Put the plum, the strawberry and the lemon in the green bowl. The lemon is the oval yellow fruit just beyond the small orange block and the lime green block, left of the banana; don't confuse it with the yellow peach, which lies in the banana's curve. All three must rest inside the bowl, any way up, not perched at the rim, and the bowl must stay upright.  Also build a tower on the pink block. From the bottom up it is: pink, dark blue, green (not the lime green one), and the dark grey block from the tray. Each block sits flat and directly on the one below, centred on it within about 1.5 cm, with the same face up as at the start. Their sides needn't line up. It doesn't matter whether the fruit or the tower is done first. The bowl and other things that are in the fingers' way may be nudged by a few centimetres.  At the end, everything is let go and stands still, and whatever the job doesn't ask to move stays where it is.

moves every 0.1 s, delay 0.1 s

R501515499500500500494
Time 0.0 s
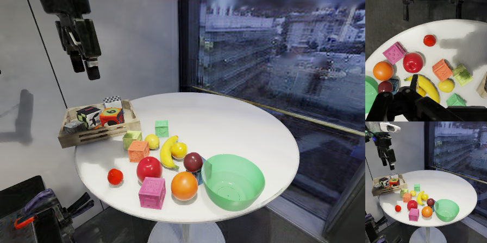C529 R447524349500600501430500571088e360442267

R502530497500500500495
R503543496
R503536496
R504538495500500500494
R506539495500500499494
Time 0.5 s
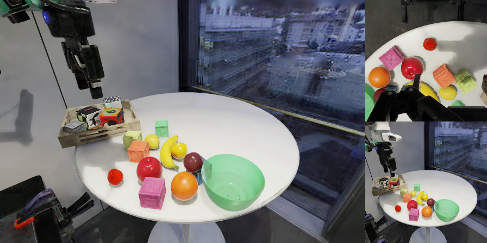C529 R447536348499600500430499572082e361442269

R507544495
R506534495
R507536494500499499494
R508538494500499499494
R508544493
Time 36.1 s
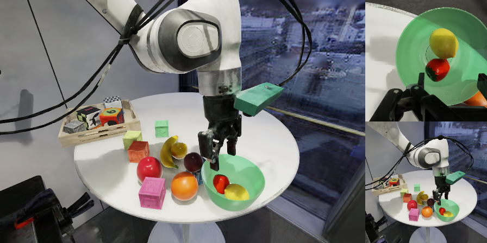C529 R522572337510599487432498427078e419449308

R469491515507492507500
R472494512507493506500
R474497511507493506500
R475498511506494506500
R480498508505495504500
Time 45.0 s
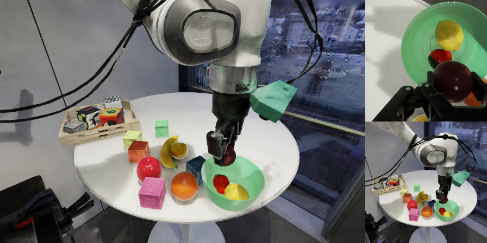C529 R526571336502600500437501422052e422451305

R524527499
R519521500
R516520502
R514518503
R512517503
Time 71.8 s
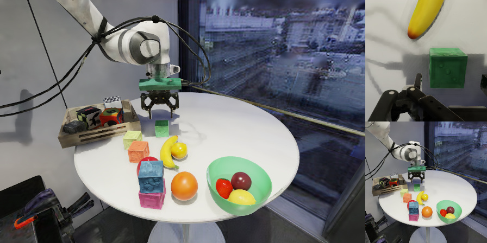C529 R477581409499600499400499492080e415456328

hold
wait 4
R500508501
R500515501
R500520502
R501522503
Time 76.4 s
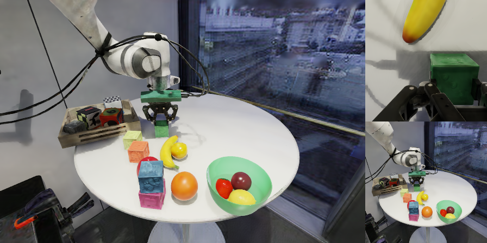C529 R477591410499600499400499491045e417460331

R499501500500500500460
R499501500501500500460
R499501500501500500460
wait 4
R499487499
R500473498
R499464492
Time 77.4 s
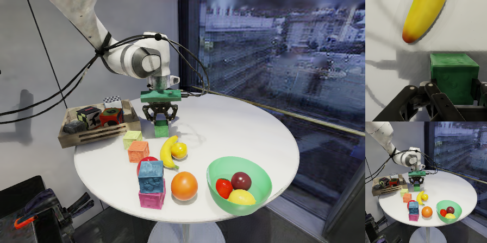C529 R477590410500600500400500491045e417459330

R498460486
R497462476
R497465468
R497469460
R497472454
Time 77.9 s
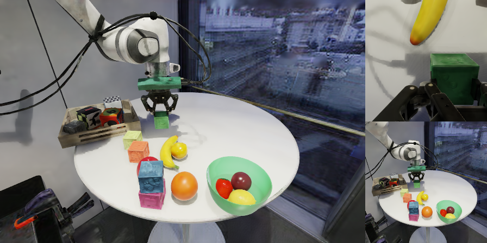C529 R478577404501600500400501493045e412453324

R496478461
R496481458
R495482456
R496482452
R496481449
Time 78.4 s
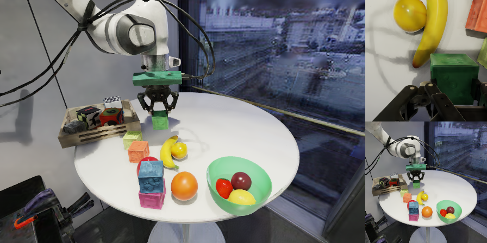C529 R479571390501600499400501493045e407447314

R496480448
R496480448
R495484462
R495485462
R495484461
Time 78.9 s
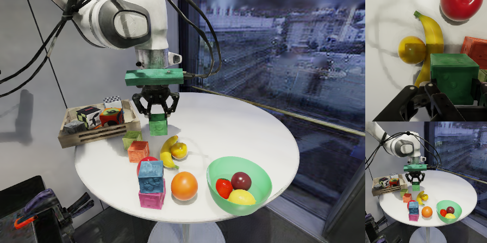C529 R480566373501600499400501493045e401442305

R496483455
R497485465
R497484464
R496484462501497501490
R497483457501497501490
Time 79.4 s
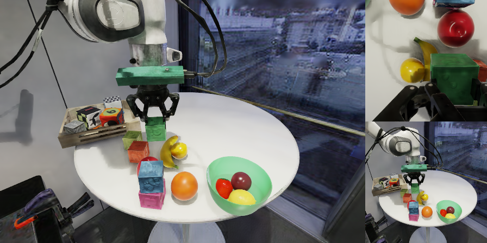C529 R480562360500600499400500493045e395439298

R497485466
R498485463
R498485460
R498485456
R499487455
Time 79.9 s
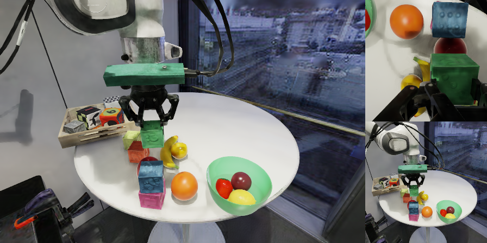C529 R480558347500600500400500493045e389438292

R499489459
R499491466
R499493475
R499496480
R500498483
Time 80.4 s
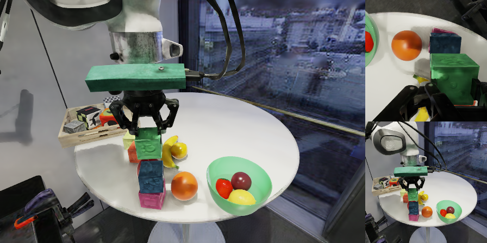C529 R480557335500600500400500493045e385437287

R500498486
R501500488
R502500490
R502502492
R503504493
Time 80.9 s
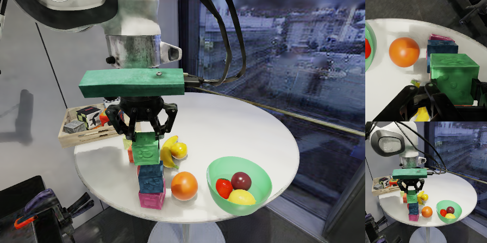C529 R479558332499600500400499493045e384437286

R504506494
R506506495501497499490
R507504496501497499490
R507502497
R508501498
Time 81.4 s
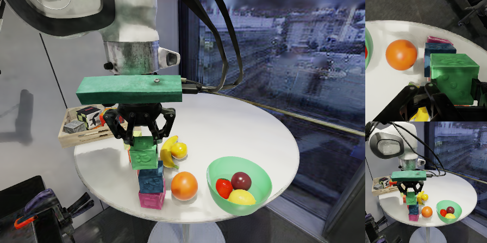C529 R478560331498600500400498493045e384437286

R508500498
R507501498
R505500499
R503500500
R502499502
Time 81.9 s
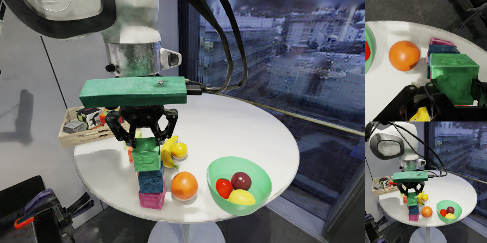C529 R480560330499600500400499490045e385437287

R501499502
R501499502
R501499502
R501499502
hold
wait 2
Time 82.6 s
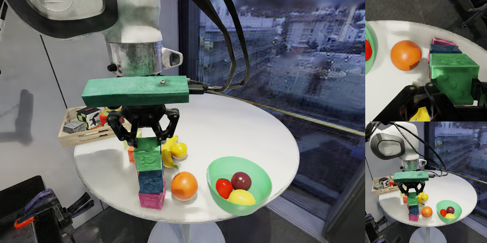C529 R480560331500600500400500490045e385437287

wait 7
R499503500
R499506500
R499509500
R499511500
R500512501
R500512501
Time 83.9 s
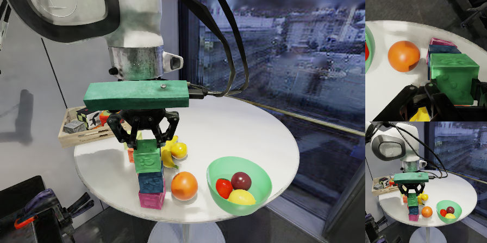C529 R480562331498600500400498491045e386437288

R501509502
R501506501
R501504501
R501503501
R500502501
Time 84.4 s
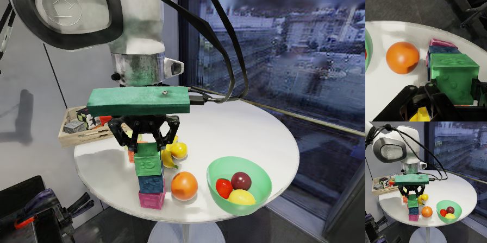C529 R480564331498600499400498491045e388437289

R500502501
R499503501
R498503500
R498502500
hold
